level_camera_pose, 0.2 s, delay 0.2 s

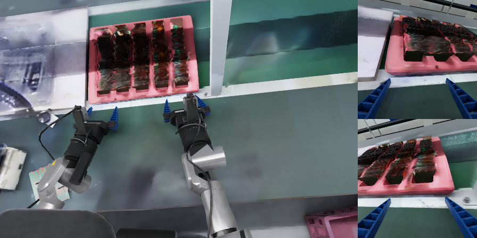R -80 955 370, -26 42 87, 96 18 20, 101. L -370 955 342, 16 38 91, 98 -20 -8, 101. Camera 987, -9 95 30, 100 9 0
R480739343474542587596518520101 L408739336516538591598480492101

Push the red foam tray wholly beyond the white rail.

R476741342471541587596512527101 L411741336515536592598484490101
